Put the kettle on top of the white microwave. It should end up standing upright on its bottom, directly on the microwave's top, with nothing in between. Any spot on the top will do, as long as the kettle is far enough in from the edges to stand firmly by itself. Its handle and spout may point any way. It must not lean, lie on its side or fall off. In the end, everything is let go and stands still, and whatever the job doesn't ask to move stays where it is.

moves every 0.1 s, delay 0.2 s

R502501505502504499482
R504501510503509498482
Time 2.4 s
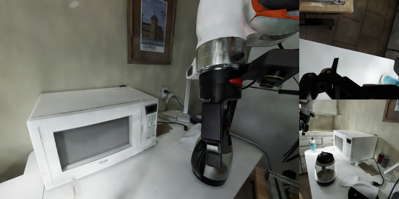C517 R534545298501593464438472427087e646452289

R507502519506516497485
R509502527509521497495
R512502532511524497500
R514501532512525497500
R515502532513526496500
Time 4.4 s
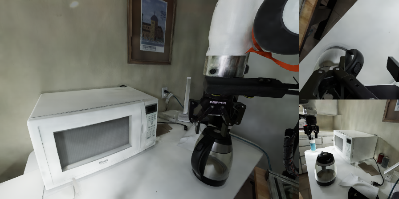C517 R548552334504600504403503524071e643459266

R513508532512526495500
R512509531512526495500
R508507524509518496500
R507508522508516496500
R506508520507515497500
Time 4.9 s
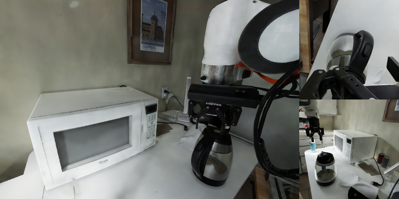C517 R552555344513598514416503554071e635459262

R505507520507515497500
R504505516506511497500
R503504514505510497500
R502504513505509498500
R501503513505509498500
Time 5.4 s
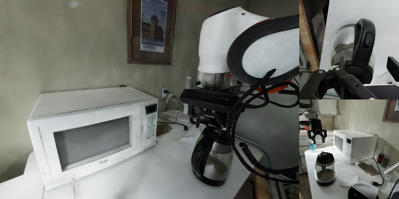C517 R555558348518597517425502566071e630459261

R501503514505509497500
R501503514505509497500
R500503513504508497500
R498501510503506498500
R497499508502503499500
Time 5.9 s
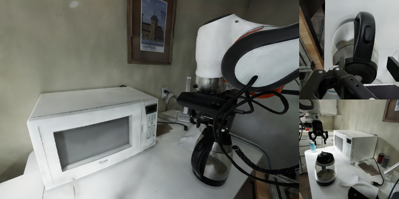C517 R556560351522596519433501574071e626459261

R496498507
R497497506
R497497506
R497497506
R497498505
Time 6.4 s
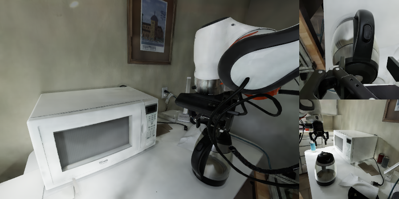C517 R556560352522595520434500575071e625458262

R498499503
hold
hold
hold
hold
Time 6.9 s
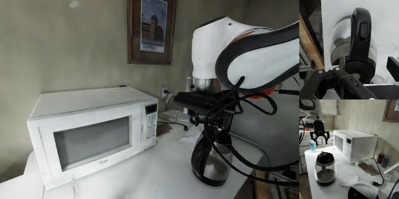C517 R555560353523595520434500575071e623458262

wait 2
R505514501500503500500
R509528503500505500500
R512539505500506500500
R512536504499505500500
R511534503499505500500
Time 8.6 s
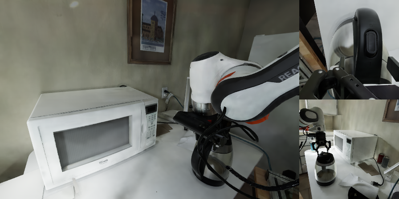C517 R560579356525595517443500582071e614454271

R506507500
R505505500
R505503500
R505503500
R505503500
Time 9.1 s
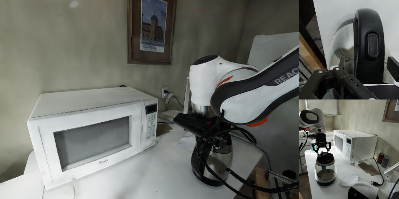C517 R561581356525595517444500583071e613453273

R504503501
R503501501
R502500501
hold
hold
hold
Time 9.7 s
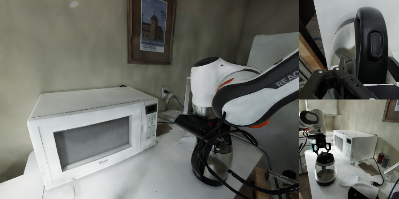C517 R561582356525595517444500583071e613453273

R500499500501501500460
R500499500501501500460
R500499500501500500460
R500498501500500500460
R503499499500500499460
R503500499499500499460
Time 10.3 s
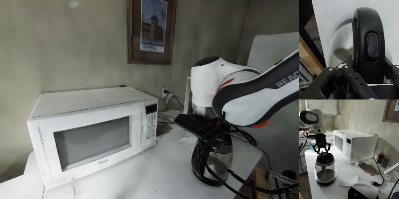C517 R561581357525595518444499583040e613453273

R503491499499500499461
R503482499499500499461
R502465499499500499461
R498447501
R487426504501495501490
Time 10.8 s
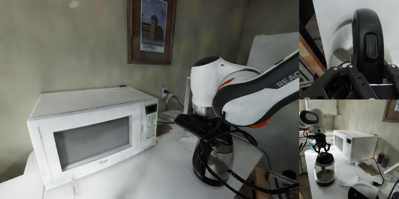C517 R563581356527595517445501583039e614454271

R478410506502490502490
R479425505502490503490
R478423505501486503490
R479421505501483502490
R477413507500480501490
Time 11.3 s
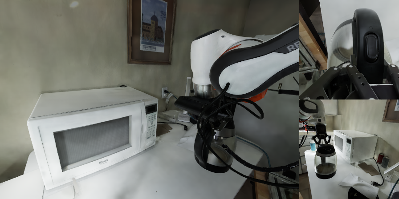C517 R559559358525595519438501579039e621457264

R481428507501484501490
R480424508501484501490
R480421509501482501490
R478411510501480500490
R481427509501484501490
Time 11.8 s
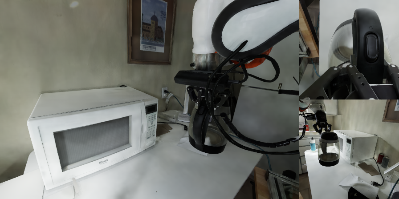C517 R553537359521595523424501565039e624458261

R479423510501484501490
R477421511501482501490
R469415516501479500490
R473430515500484501490
R468429518500483501490
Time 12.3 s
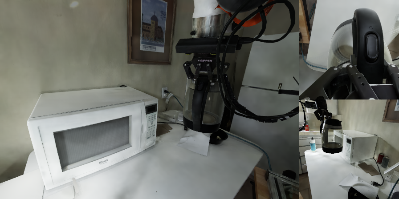C517 R547517361517595527414500551039e625457264

R462431523499482500490
R453427529499479500490
R460440525499484501490
R460449527499486501490
R460457527500487500490
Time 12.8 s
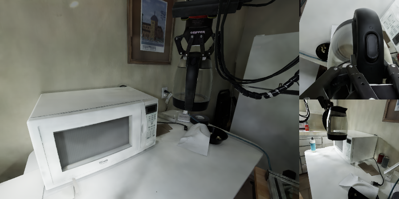C517 R535499366511595530406500534039e622453272

R458458529500486500490
R463462524501488500490
R460465526501487501490
R458468528501487501490
R454469531501486501490
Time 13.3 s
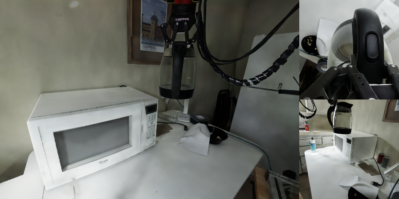C517 R524492373507595530402501522039e616449286

R461472527501488501490
R459475529501488501490
R457478531501487501490
R453479533501486501490
R460480529501488502490
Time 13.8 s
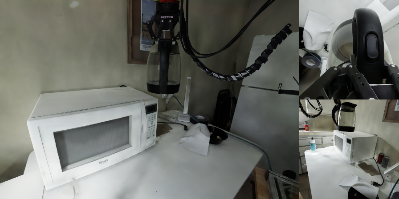C517 R510489381504595531400502508039e609448300

R458482529500488503490
R456483530500487503490
R452484531501486502490
R458484526501488502490
R457490526501488503490
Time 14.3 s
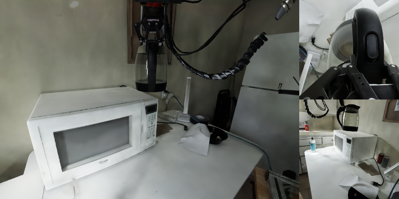C517 R497490389500595531400502495039e602451314

R456494527500487502490
R455496528501486502490
R459495525501488503490
R463498522501489503490
R468498519501490503490
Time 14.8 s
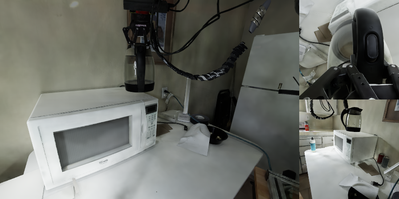C517 R486494396497595530401503483039e595455325

R472497517502491503490
R474495515502491504490
R476494513503492504490
R479491512503493504490
R481490511503494503490
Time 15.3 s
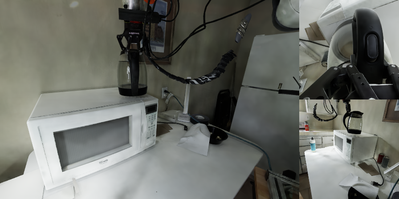C517 R480500400495596528403502476039e590459331

R482489510503494503490
R481489510504494503490
R481490511504494504490
R483489510504495504490
R485487509503495503490
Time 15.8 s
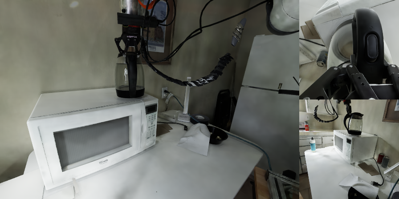C517 R477502401494596528404502472039e589460333

R488485508503496503490
R488484508503496503490
R489483507503497503490
R489484507503497503490
R491486506503498503490
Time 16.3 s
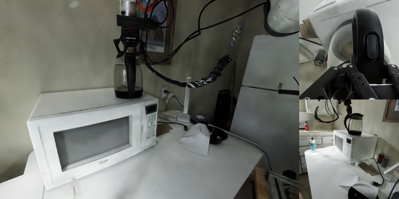C517 R476502402493596528404502471039e588461334

R493491505502498502490
R496496504
R499500503
R500502501
hold
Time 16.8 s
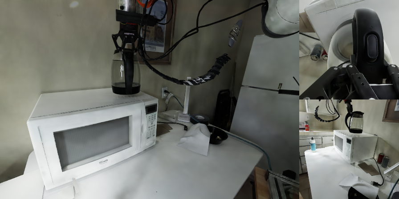C517 R473498403490595530405500468039e587462334

hold
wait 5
R502503499
R502506499
R502509499
R503511499
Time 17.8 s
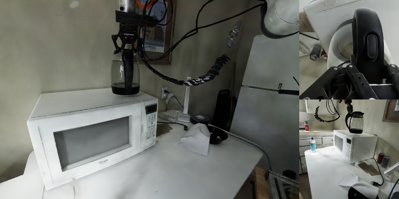C517 R473499403490595530405500468039e587462334

R504511500
R504509499
R505508499
R506508499
R506506499
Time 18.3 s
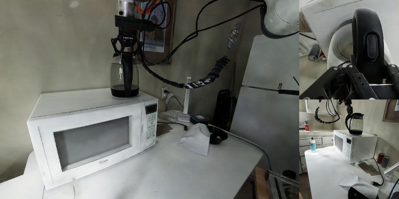C517 R472503403490595530406500467039e587462334

R507507499
R507508498
R507507498
R507510497
R507513498
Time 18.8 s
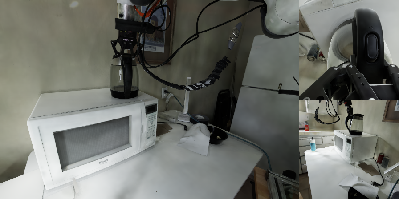C517 R472504404489595530406500467039e587462334

R507513498
R507516498498503499490
R507519498498503499490
R507519499498503499490
R507519499498503499490
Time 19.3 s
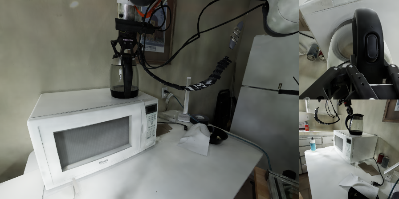C517 R472504403489594531406500466039e588461334

R507519499498503499490
R507519499498503499490
R506519499497502499490
R506519499497502498490
R505519499497501498490
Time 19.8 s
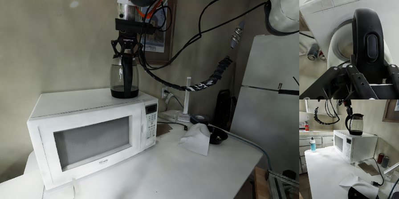C517 R472504403488594532405499468039e589460333

R505519499497501498490
R505519498497501498490
R503509499497501498532
R500500500497501498532
R500500499497501498532
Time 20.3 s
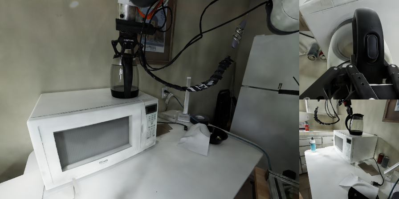C517 R472504404488594532405499468042e589460333

R499500497497501497525
R500496490496500497516
R502491484496500496508
R506474474496500496500
R510459466496500496500
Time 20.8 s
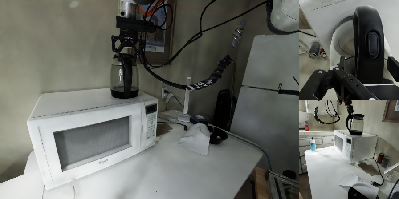C517 R473500404488594533405498469071e589460331

R513447459496500497500
R515441455496499497500
R512460464495499497500
R507482475494499497500
R503502486493499497500
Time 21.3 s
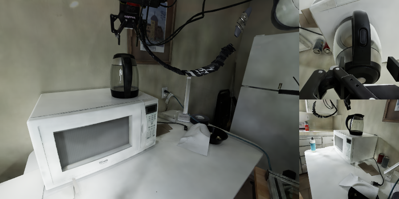C517 R476478393488593535405499470071e589458328

R500513493493499496500
R500515494493499496500
R499514493493498497500
R497511493494498498500
R498506495496498499500
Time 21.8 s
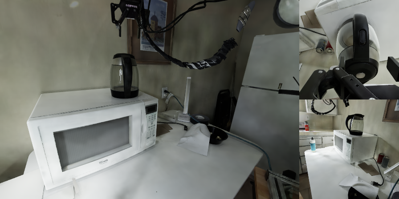C517 R477479392490594533405500470071e588458327

R499502496
R500499497
R500498498
R501498499
hold
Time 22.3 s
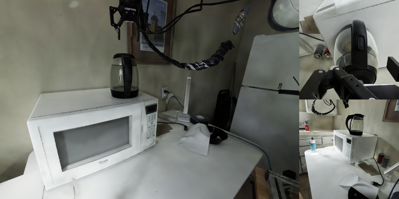C517 R477480391490595530405500468071e587459328

hold
hold
hold
hold
hold
